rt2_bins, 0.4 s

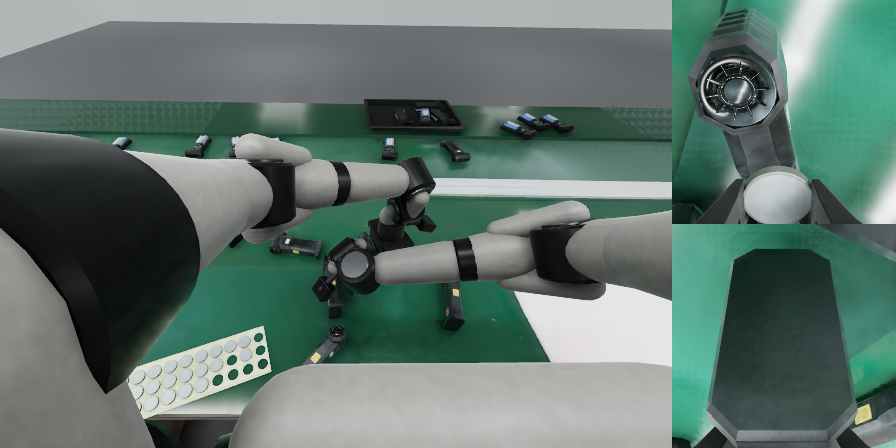R 442 -18 74, 23 -36 -91, 84 54 0, 28. L 466 -68 116, -3 0 -100, -94 -35 3, 25. Base. Camera 67 62 649, 69 -1 -72, -1 -100 1

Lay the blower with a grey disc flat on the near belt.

0 128 128 128 128 128 128 255 128 129 126 129 127 128 197 128 128 128
